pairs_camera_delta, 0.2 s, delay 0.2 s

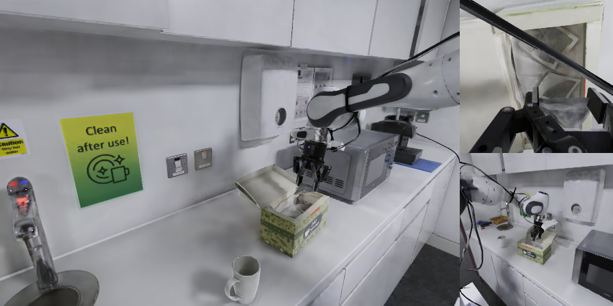R 272 120 845, -14 97 20, 63 24 -74, 58. Camera 552, 0 -95 -31

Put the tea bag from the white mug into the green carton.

position x=+8 y=-17 z=+24 rotation rx=-2.7 ry=-4.7 rz=+1.4 grip=-10
